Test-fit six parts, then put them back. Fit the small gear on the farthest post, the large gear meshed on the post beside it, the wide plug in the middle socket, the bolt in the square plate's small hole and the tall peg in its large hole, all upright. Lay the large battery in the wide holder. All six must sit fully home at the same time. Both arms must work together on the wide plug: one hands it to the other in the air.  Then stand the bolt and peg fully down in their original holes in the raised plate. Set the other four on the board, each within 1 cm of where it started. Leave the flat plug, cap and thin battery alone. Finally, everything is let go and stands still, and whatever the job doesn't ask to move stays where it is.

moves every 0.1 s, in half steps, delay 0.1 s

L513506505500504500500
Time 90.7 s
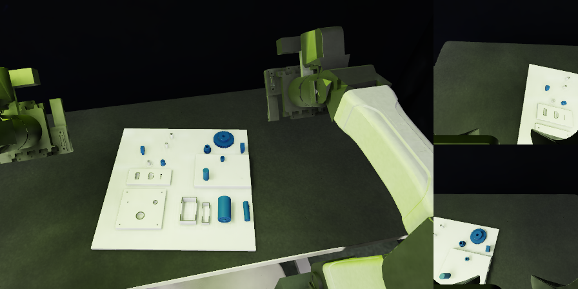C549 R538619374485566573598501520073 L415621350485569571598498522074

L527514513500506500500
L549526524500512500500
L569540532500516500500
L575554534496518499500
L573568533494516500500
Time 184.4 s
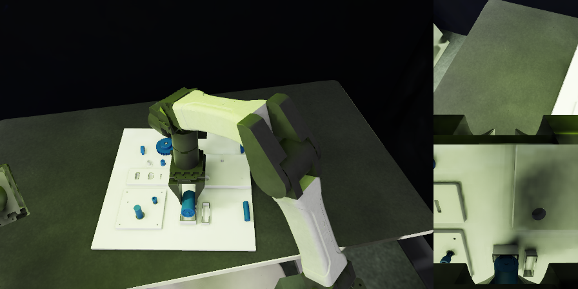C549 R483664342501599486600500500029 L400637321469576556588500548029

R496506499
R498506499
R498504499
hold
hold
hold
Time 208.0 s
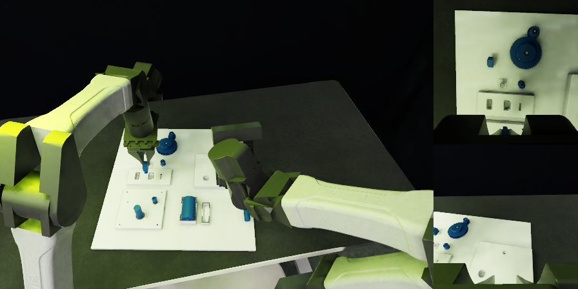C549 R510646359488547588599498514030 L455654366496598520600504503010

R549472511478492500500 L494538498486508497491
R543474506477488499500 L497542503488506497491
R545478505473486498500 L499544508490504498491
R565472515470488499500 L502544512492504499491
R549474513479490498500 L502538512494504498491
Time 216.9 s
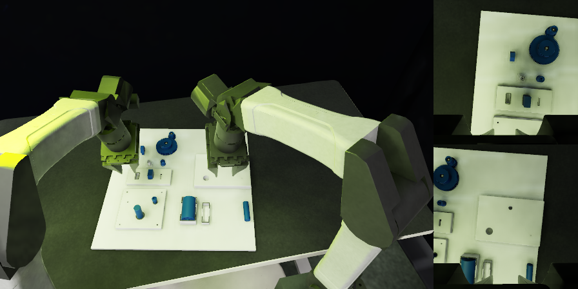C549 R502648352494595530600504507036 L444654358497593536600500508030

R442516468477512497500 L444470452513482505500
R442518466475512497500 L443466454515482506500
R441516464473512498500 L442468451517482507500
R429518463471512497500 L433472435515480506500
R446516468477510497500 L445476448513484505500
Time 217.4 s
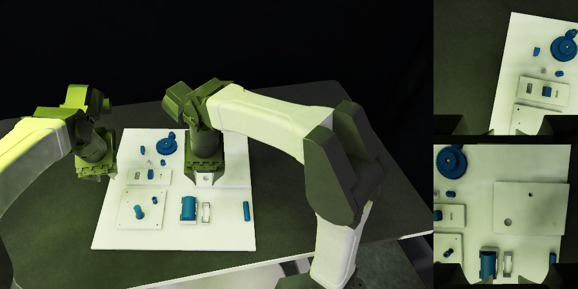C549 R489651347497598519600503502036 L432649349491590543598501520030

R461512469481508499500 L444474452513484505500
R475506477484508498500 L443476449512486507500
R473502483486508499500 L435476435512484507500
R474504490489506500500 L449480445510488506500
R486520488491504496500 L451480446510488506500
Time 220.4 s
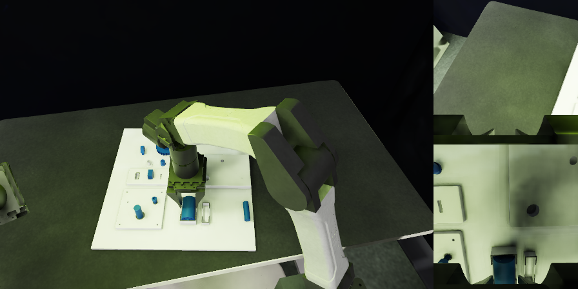C549 R483665341502600505600498497036 L400637322469576557588500548030

L501502496
hold
hold
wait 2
R499504502500498504500
R498510499500496506500
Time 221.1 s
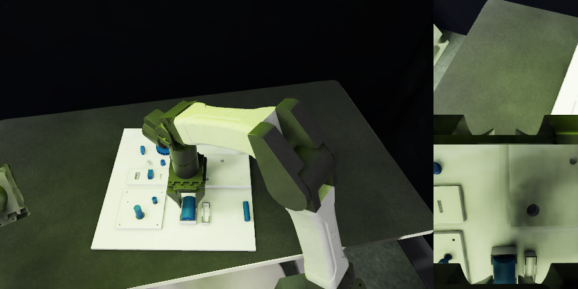C549 R483665341502600505600498497036 L401637321469577556588500548030

R500514500500496504500
R501512498
R499510502
R501512503
R501508503
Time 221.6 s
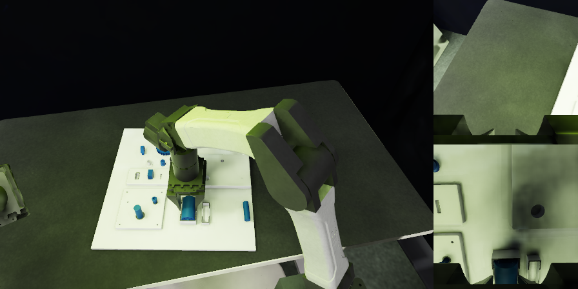C549 R482668341500600505600500497036 L401637321469577556588500548030

R504506501
R504504501
R504504500
R504504500
R504504500
R504504500
R504504500
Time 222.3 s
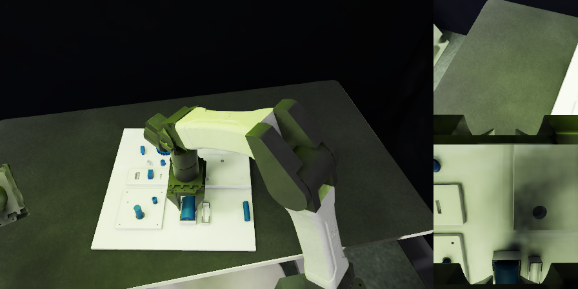C549 R482669341500600505600500498036 L401637321469577556588500548030

R503498499500498500464
R503492499500500500464
R503490499500500500471
R503488499500500500472
R503460499500500500472
R501434498
R501408498
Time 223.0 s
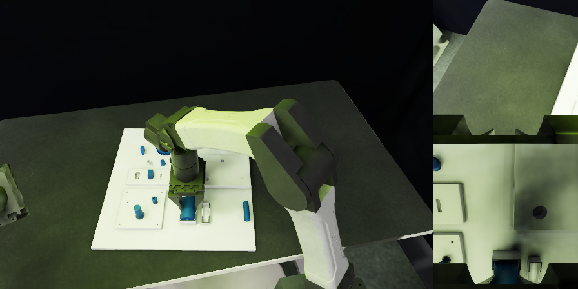C549 R482667341500600505600500499029 L401637321469577556588500548030

R503390499
R505408498
R509428495
R525452493
R534464496502500501490
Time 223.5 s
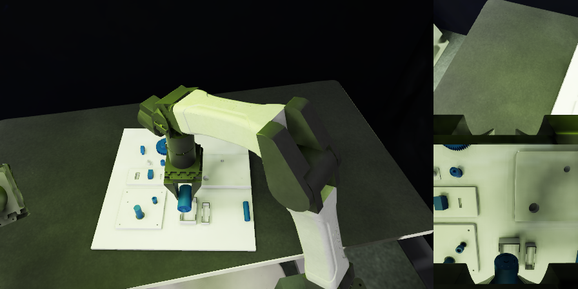C549 R482657342500600504600500500029 L401637321469577556588500548030

R556474501505502504490
R578484503507502505490
R567486505507502505490
R562490512508500507490
R561496516511498511490
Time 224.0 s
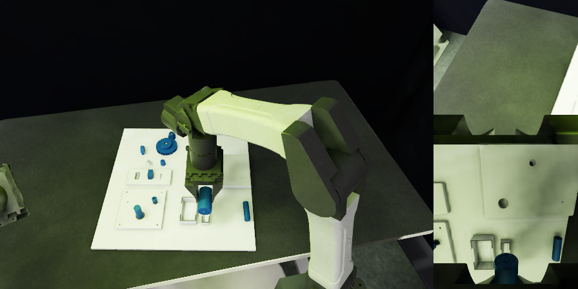C549 R494657341501600504600499497029 L401637321469577556588500548030

R551496512510498508490
R542488514510498508490
R526482517512496509490
R515500510508496507490
R509512504505498504490
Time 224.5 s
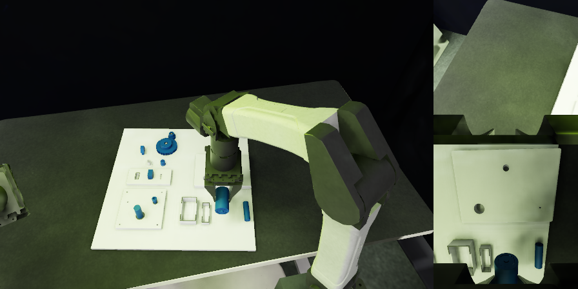C549 R504659342498600506600502498029 L401637321469577556588500548030

R506522502
R501520503502500501490
R498510506
R497506507
R499512504
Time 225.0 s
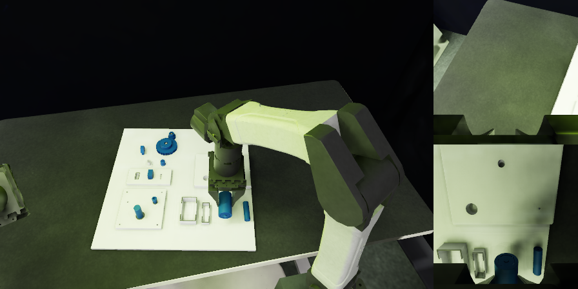C549 R504663341498600506600502498029 L401637321469577556588500548030

R502516501498500499490
R503518499
R502518501
R502516501499500497490
R502510501
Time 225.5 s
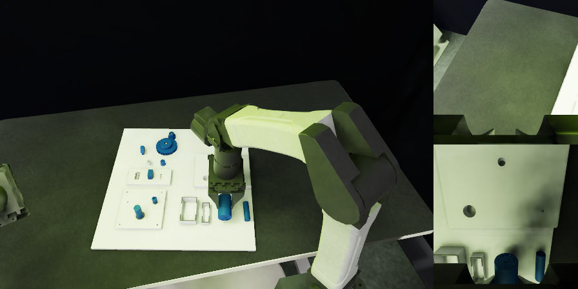C549 R505666341498600506600502499029 L401637321469577556588500548030

R501504503
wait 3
R503502499
R503506499
R503510499
R502514501
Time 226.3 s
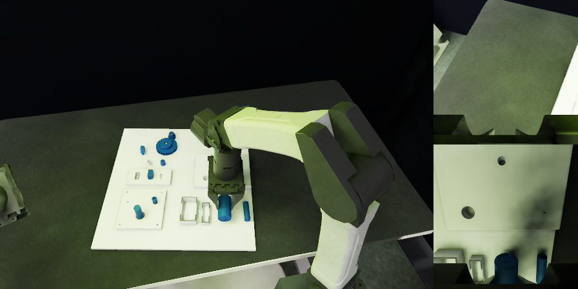C549 R504667341498600505600502499029 L401637321469577556588500548030

R502510501
R501506503
hold
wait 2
R501494503500502500519 L508504512500502500500
R501484503500502500519 L518506525500506500500
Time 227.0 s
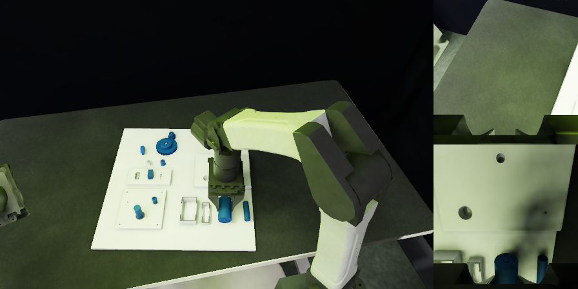C549 R505668341499600505600501499029 L401637321469577556588500548030

R500468500500500500518 L533512546502512501500
R499452502 L546518563503514499500
R499442504 L546520568504512500500
R499436504 L545522570504510500500
R502434501 L545522572506510500500
